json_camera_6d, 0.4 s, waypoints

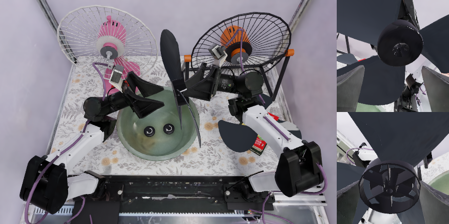R 52 -74 688, -98 -13 -18, -13 -32 94, 83. L -30 -55 706, 91 -35 -22, 3 59 -81, 87. Camera 966, -1 -51 -86
{"right": {"position": [0.052, -0.074, 0.688], "rotation": [0.177, -0.940, -0.292, -0.130, -0.316, 0.940], "gripper": 0.083}, "left": {"position": [-0.030, -0.055, 0.706], "rotation": [-0.410, -0.727, -0.551, 0.033, 0.592, -0.805], "gripper": 0.087}}

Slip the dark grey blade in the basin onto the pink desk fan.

{"right": {"position": [0.052, -0.075, 0.690], "rotation": [0.180, -0.941, -0.288, -0.127, -0.312, 0.942], "gripper": 0.042}, "left": {"position": [0.011, -0.055, 0.693], "rotation": [-0.387, -0.743, -0.546, 0.044, 0.576, -0.816], "gripper": 0.087}}
